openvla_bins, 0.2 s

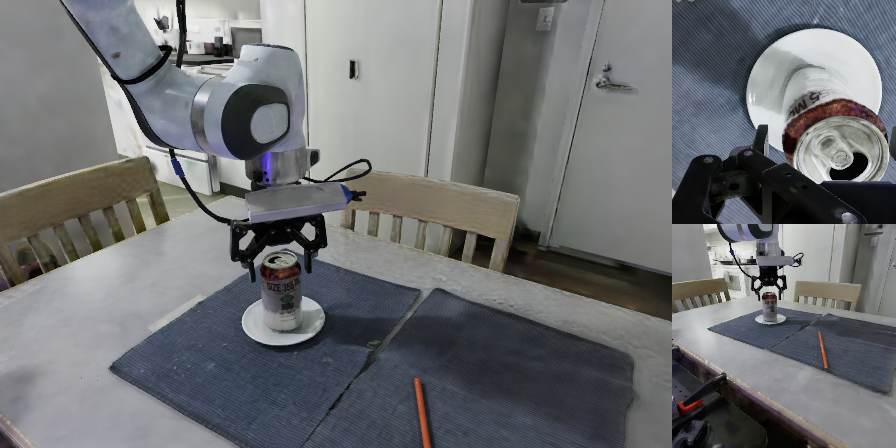R -89 84 731, -1 91 42, -95 13 -29, 84. Camera 487, 0 -90 -43

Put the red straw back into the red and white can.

128 125 126 128 128 127 255
